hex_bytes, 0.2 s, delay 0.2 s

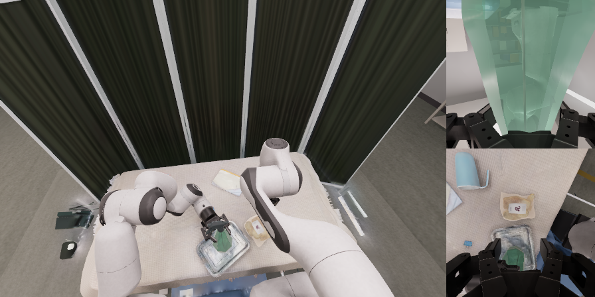R 147 751 398, -1 100 -5, 47 -4 -88, 53. L -35 926 305, 55 -12 -83, 83 -1 55, 62. Camera 1107, -3 73 68, 100 4 0

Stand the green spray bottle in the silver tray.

8008008008008008005FE8497FE7FC800800800BD5
